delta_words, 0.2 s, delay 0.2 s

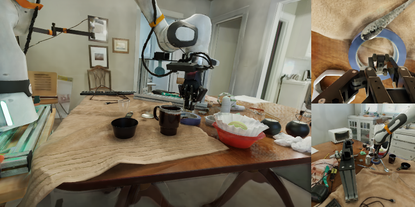R 154 147 629, 0 100 -1, -60 0 80, 24. Camera 210, 2 22 97, 100 -8 0

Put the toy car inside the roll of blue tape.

R right 4 down 45 away 1 tipaway 0 close 24
